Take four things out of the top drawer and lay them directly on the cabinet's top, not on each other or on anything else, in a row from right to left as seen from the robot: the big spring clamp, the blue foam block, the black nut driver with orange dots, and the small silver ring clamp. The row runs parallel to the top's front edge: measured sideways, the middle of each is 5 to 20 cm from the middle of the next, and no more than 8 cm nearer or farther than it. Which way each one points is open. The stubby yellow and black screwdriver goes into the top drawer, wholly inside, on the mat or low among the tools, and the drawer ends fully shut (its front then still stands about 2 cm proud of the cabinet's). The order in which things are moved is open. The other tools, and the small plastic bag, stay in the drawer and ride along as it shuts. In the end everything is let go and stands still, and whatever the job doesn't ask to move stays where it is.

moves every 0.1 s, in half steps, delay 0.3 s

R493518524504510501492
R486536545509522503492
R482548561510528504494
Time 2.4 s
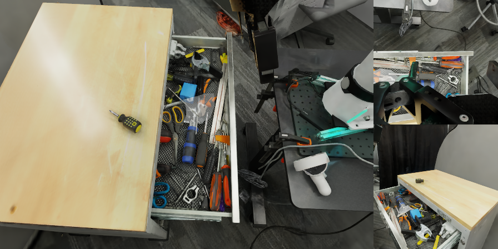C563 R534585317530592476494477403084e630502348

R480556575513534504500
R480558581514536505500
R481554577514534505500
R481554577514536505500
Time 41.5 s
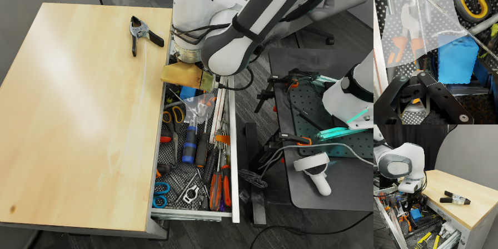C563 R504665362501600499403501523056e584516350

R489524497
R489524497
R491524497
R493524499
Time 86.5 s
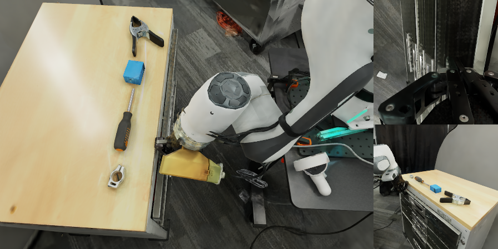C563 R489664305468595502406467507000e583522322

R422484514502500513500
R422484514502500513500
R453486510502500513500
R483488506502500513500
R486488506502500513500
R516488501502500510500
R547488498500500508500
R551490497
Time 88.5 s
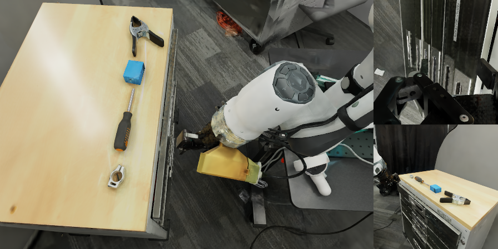C563 R504653304460592504409460505071e602513319

R510496498
R504498499
hold
hold
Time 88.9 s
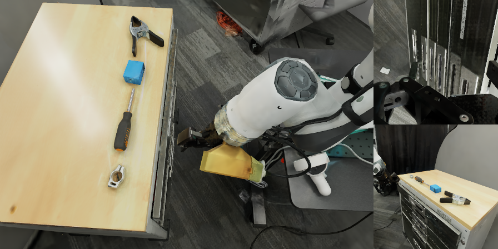C563 R507653304463593504408462506084e603512321

R497502500
R496502501
R496502501
R496502501
R496502501
R496502501
R496502501
R497502500
R497502500
R497502500
R497502500
R496502499
R496500499
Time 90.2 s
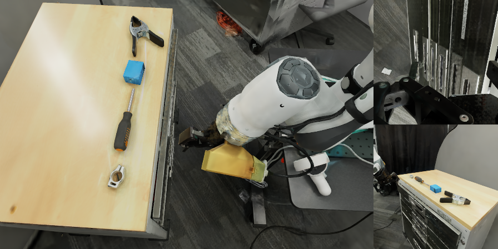C563 R508652304463593503407463506084e603512322

R496500499
R496498499
hold
hold
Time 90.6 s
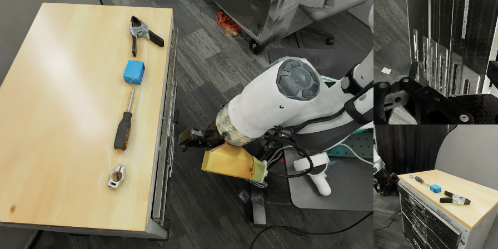C563 R508653304463593504407463506084e603512321

hold
hold
hold
hold
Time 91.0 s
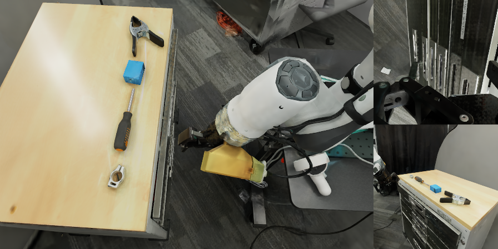C563 R507652304463593504408462506084e603512321

hold
hold
hold
hold
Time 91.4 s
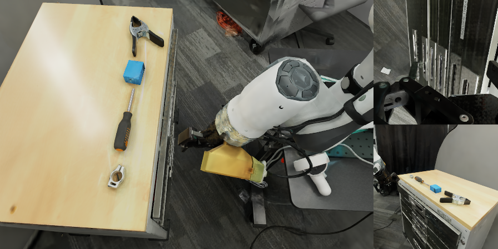C563 R507652304463593504408462506084e603512321

hold
hold
hold
hold
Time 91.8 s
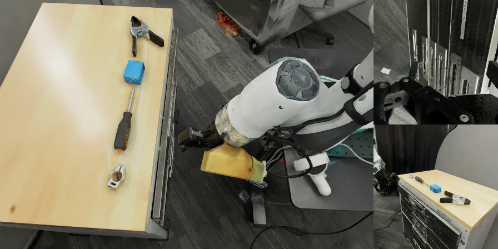C563 R507652304463593504408462506084e603512321

hold
hold
hold
hold
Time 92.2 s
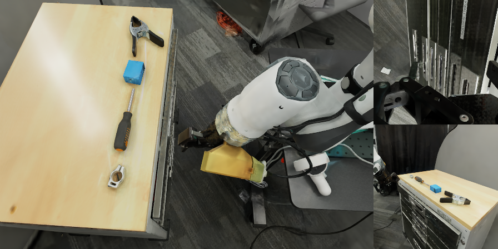C563 R507652304463593504408462506084e603512321

done
